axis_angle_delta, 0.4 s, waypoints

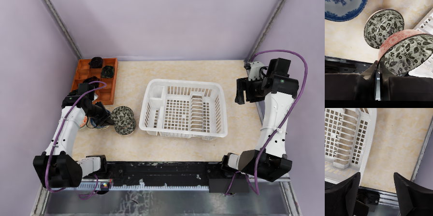R 265 -354 277, 55 15 -82, 19 -98 -4, 66. L 206 254 158, 25 -21 -95, 52 -79 32, 4. Camera -154 -17 947, 48 3 -87, 0 -100 -3

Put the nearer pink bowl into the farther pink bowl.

right position: 0.1 0.0 0.0; rotation: 0.59 0.50 0.63 0.4; gripper: 6.7
left position: -0.3 0.2 -2.1; rotation: 0.11 0.54 0.83 5.8; gripper: 0.0
